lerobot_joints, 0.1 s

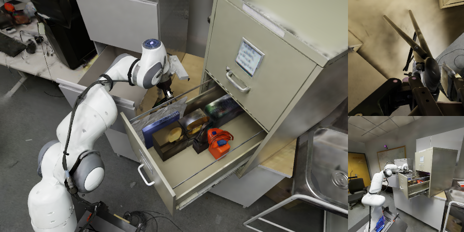R joints 21 29 -28 -73 7 107 -143, 731 -21 235, 14 -11 -98, -67 -74 -2, 33. Camera 114 -339 1104, 50 23 -83, 44 -90 1
{"j1.pos": 20.9, "j2.pos": 28.9, "j3.pos": -28.1, "j4.pos": -72.8, "j5.pos": 7.3, "j6.pos": 106.8, "j7.pos": -142.6, "grip.pos": 37}

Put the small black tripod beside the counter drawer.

{"j1.pos": 22.2, "j2.pos": 27.3, "j3.pos": -28.3, "j4.pos": -74.9, "j5.pos": 5.4, "j6.pos": 107.4, "j7.pos": -143.2, "grip.pos": 0}
